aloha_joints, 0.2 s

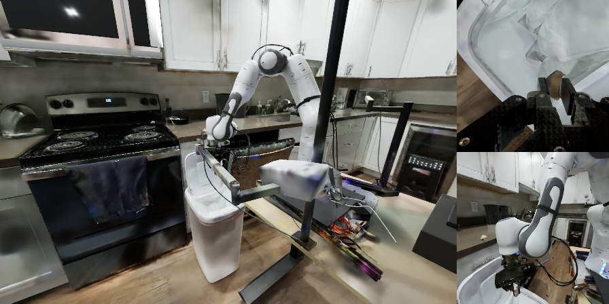R joints 30 28 4 -130 2 154 81, 408 296 -182, -11 -1 -99, 74 67 -8, 20. Camera -461 827 323, 77 -54 -34, -58 -82 0
[0.531, 0.495, 0.078, -2.271, 0.029, 2.684, 1.417, 0.23]

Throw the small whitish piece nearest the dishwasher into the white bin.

[0.542, 0.573, 0.084, -2.259, 0.033, 2.771, 1.441, 0.00]
